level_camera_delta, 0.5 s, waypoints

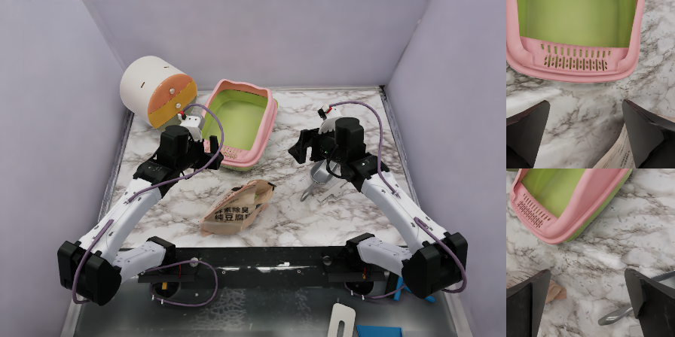R 145 728 485, -53 45 72, 85 30 44, 87. L -158 747 472, 35 55 76, 94 -21 -28, 88. Camera 951, -1 87 49, 100 2 0

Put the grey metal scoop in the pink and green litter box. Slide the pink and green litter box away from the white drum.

R527574463429556499474 L459537603491493546479
